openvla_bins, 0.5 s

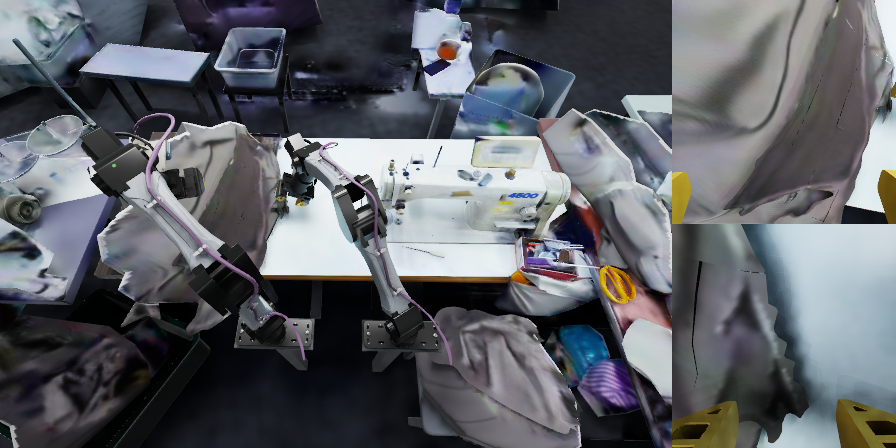R -150 -78 1068, -45 46 77, 89 24 37, 46. L -373 -84 769, -7 -5 100, 98 -18 6, 93. Camera 934, -2 -49 -87

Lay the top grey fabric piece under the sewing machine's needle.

125 132 137 128 128 128 127 128 128 128 128 128 128 255
